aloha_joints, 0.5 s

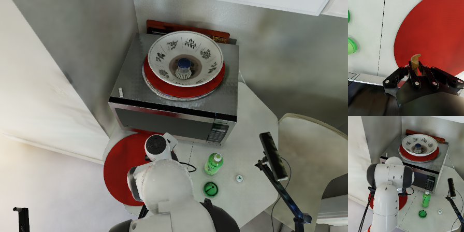R joints -2 28 2 -132 -12 170 12, 557 9 64, 16 -1 -99, 5 100 0, 24. Camera 252 -11 1028, 49 -7 -87, -13 -99 0
[-0.042, 0.496, 0.030, -2.306, -0.202, 2.959, 0.215, 0.29]

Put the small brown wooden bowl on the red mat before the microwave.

[0.015, 0.613, -0.001, -2.239, -0.205, 3.031, 0.253, 0.00]
